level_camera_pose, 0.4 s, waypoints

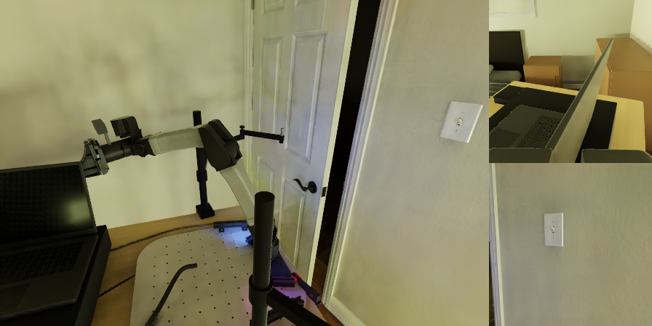R -499 338 631, -80 11 -59, -59 3 81, 0. Camera 607, 0 42 91, 100 0 0
R375584408420511441441503581000

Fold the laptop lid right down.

R377583398419514443444507582000
